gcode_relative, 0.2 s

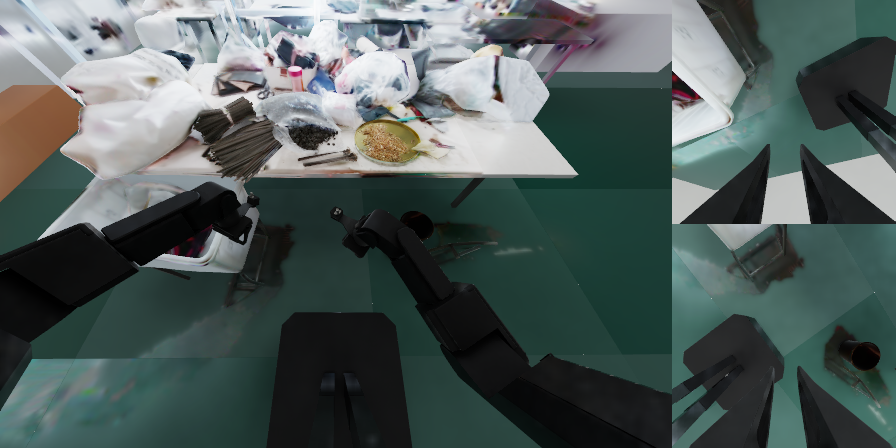R 451 -26 110, 20 27 -94, 82 -58 0, 26. L 459 317 113, -19 9 -98, -46 -89 1, 33. Base. Camera 216 24 639, 49 -1 -87, 0 -100 1

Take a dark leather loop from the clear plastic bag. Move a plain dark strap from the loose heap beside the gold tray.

T1 G91 G1 X0.0 Y0.0 Z0.0 A0.0 B0.0 C0.0 S25.8
T2 G91 G1 X0.0 Y0.0 Z0.0 A0.0 B0.0 C0.0 S33.1
M100 (base) 9.6 0.7 0.0
